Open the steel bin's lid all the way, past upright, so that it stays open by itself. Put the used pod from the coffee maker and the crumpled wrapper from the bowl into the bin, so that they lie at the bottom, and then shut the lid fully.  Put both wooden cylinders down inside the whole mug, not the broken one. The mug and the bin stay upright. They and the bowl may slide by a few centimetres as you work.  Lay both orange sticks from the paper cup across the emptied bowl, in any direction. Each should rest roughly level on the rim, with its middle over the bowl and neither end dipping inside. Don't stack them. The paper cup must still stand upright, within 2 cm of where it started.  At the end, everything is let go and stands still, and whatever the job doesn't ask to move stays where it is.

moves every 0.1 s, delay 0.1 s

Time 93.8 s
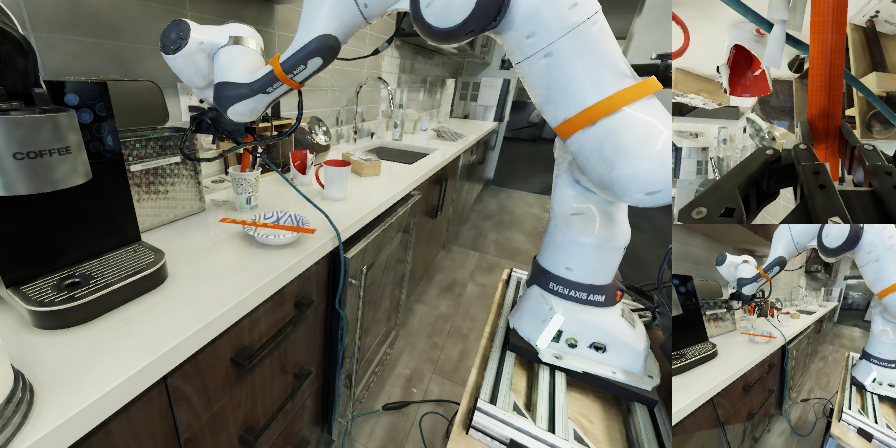C524 R442530488515554583402498519024e542473391

R508437527
R506444522498498498490
R503451517498497498490
R494470495496493496490
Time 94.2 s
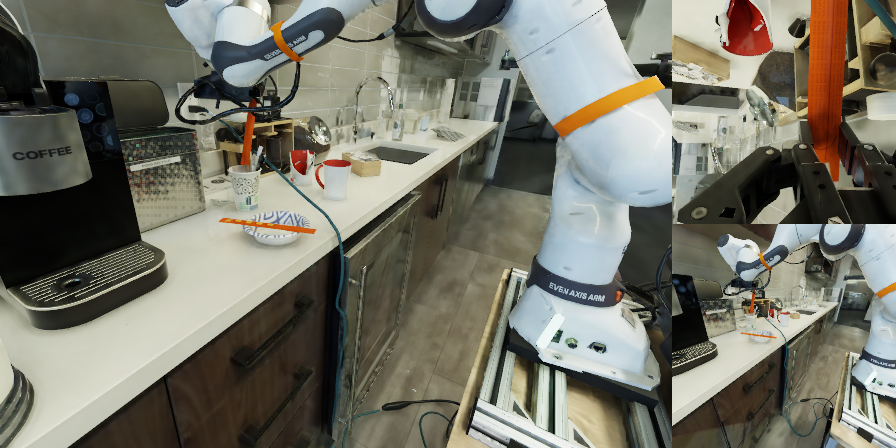C524 R443513494515555582402498519024e544471392

R486486475493490494490
R476501450489485491490
R470509431487482489490
R467512421486480489490
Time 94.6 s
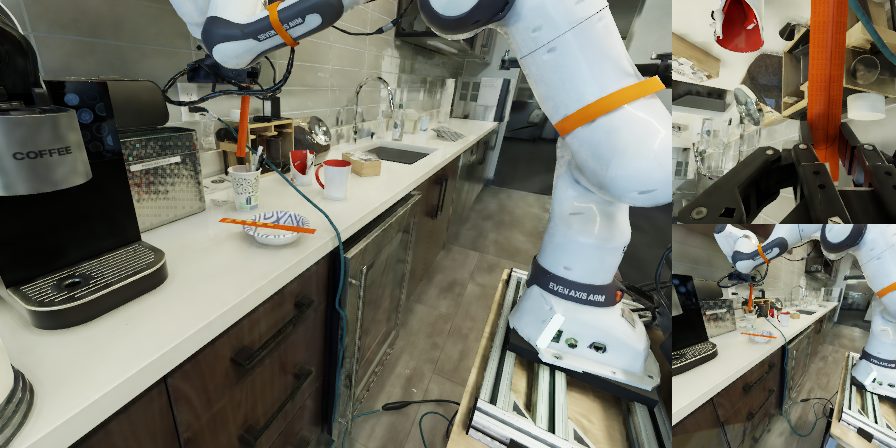C524 R437511483509561578400505507024e544470391

R468512418485480488490
R474515424485478488490
R478517431484477487490
R488522443483475486490
